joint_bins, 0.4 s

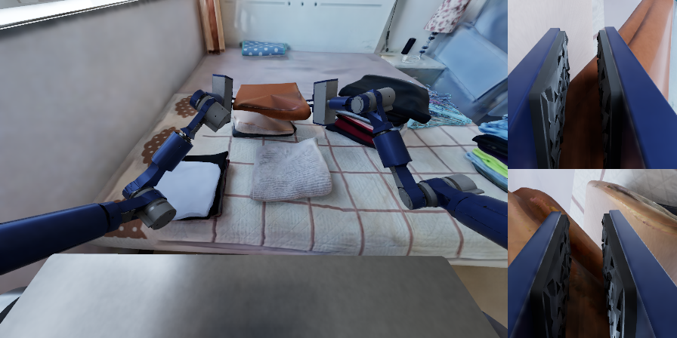R joints -37 73 67 -75 25 57 95, 823 -247 171, 87 18 -45, -43 -13 -89, 11. L joints -136 -112 125 -71 19 64 -122, 796 83 186, 87 -19 -46, 45 -10 89, 10. Torso joints 139. Base. Camera 116 0 539, 65 -1 -76, 0 -100 2

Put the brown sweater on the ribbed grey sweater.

122 121 126 102 123 144 139 31 141 128 135 109 133 135 128 27 128 128 128 128
